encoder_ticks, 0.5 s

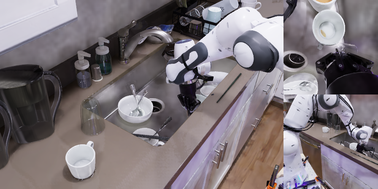R joints -6 35 -10 -106 4 128 -98, 553 -162 -134, -24 2 -97, -96 14 24, 5. Camera -15 687 768, 56 -54 -62, -69 -72 0
1980,2444,1931,842,2099,3501,927,5

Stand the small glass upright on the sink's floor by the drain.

1980,2393,1913,852,2152,3443,1086,0
